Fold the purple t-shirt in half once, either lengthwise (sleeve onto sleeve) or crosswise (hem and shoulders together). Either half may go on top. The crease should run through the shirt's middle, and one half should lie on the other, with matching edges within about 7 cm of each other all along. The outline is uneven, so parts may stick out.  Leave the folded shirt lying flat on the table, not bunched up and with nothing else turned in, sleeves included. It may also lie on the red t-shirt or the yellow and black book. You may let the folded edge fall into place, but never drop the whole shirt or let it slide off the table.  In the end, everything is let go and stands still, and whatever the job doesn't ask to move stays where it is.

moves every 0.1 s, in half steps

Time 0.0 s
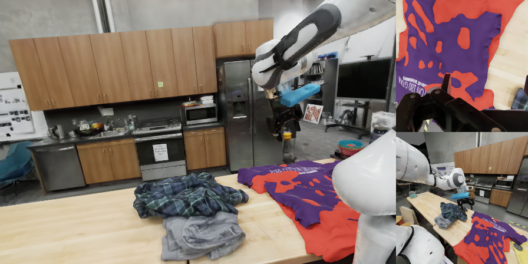C515 R580562422526597501411525463088e594474307

R517514492501512501472
R531526483503522503472
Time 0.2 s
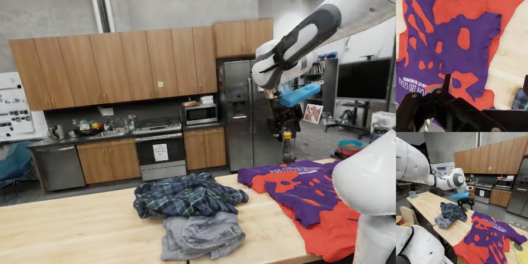C515 R581563422526597501410525464081e594474307

R552544473506536503474
R564554468507546504484
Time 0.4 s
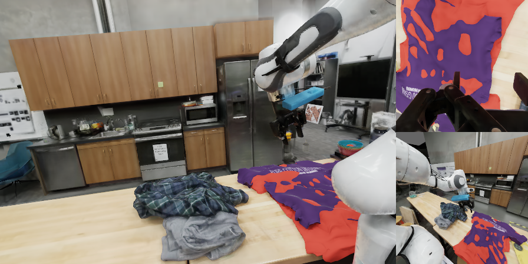C515 R583565421526597499408524470067e593474307

R552542473507536504493
R552542470510538504500
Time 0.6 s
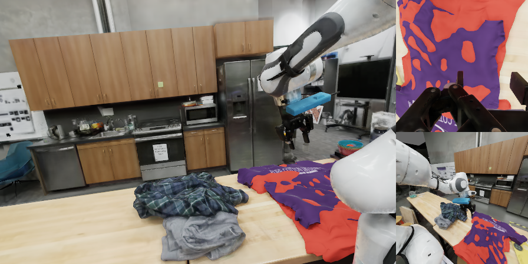C515 R589570418525597496405524482060e593474306

R554544469513542504500
R543534475511534503500
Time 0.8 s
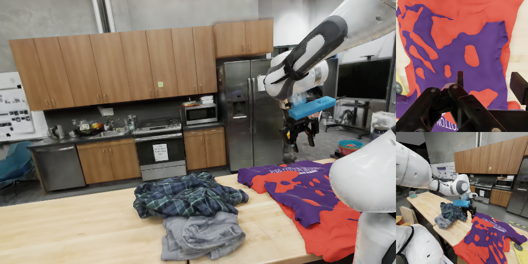C515 R592574416524597495403523492060e592475305

R550540470510538504500
R554544469513544504500
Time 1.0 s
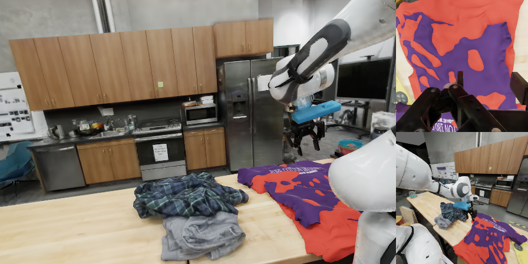C515 R595577414522597494403523501060e591475304

R562554466513550504500
R565560463513554504500
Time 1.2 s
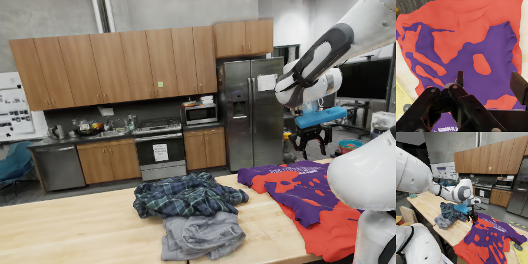C515 R600581412521598493403521514060e590475303

R565564463513556504500
R564564465513556504500
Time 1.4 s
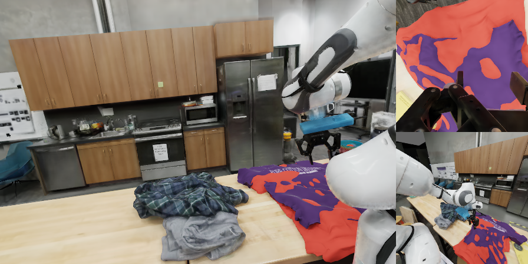C515 R604586410518598492406520528060e589475303

R562564466513556504500
R560566469511556503500
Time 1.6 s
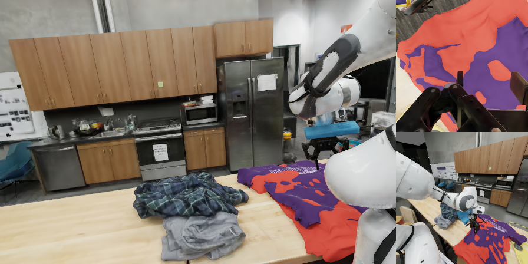C515 R609590407516598493411517541060e588475303

R558568471511556503500
R555570473508556503500
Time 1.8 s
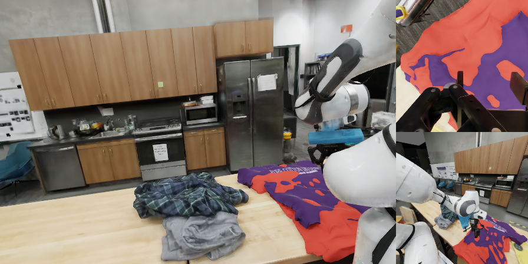C515 R613595405513599493417515554060e587475305

R554572475508554503500
R552574476508554503500
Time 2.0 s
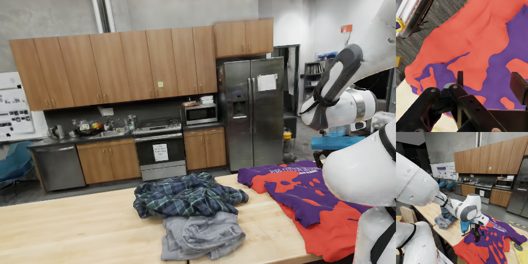C515 R616600403511599493425513565060e586474308

R551576478507556501500
R550576479507556501500
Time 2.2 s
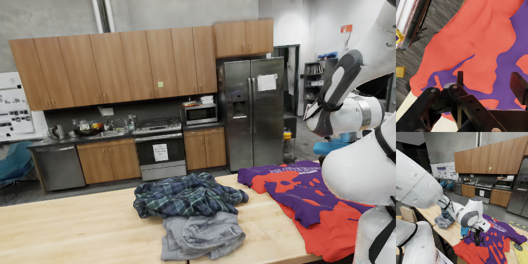C515 R619606401509599494435511575060e586473312

R545576480506556503500
R542578483506556503500
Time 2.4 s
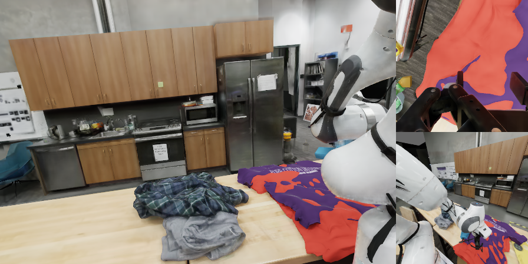C515 R622611399507600494446509584060e587472317

R538578485507556504500
R535580485507556504500
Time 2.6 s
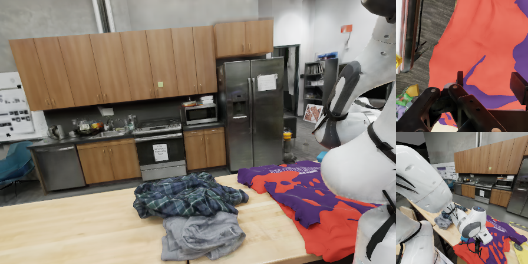C515 R624615399506600495455507589060e589471321

R530582487507556504500
R525578489506554506500
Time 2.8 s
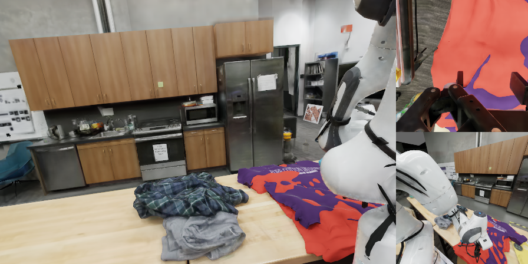C515 R627620397505600496467505594060e591471328

R518560493504542504500
R514552494503536503500
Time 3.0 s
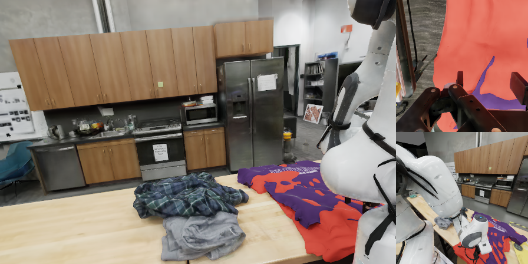C515 R628626396503600497480504598060e594471336

R513544499503534503500
R513540501504532501500
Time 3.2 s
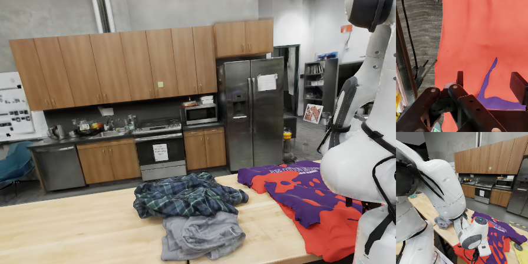C515 R628629396502600497486503599060e596472339

R511534503504528501500
R511528503504522501500
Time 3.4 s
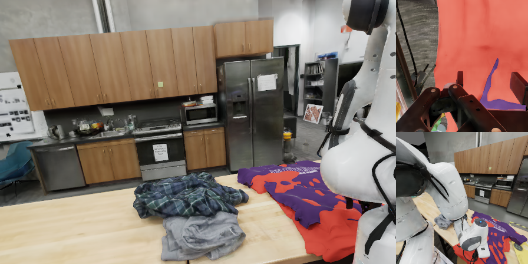C515 R628632396501600498494502600060e598472343

R511524503503518503500
R511520503501518501500
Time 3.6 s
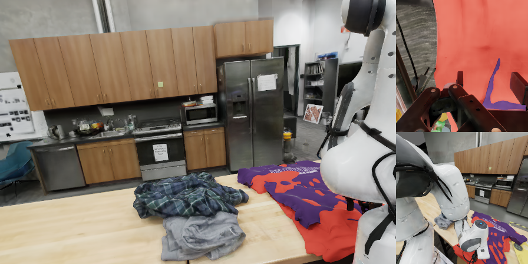C515 R628633395500600499498501600060e599473345

R510520504501516501500
R507522507503516500500
